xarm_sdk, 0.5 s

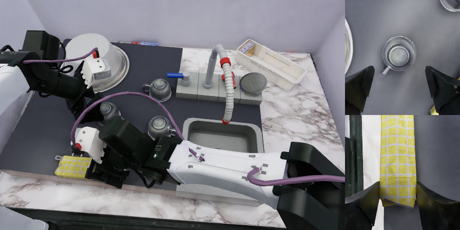R 189 185 118, 8 80 -59, 100 -10 0, 58. L 361 231 166, 29 -57 -77, -88 -47 2, 84. Camera 3 1 695, 52 1 -85, 1 -100 0
right.set_servo_cartesian([188.6, 185.4, 117.5, 179.8, -53.5, 84.6])
right.set_gripper_position(558)
left.set_servo_cartesian([360.8, 230.7, 166.0, 178.5, -39.3, -60.8])
left.set_gripper_position(813)

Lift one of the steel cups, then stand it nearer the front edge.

right.set_servo_cartesian([187.8, 188.2, 147.3, 181.2, -55.9, 83.5])
right.set_gripper_position(159)
left.set_servo_cartesian([360.9, 230.8, 166.0, 178.4, -39.2, -60.8])
left.set_gripper_position(819)
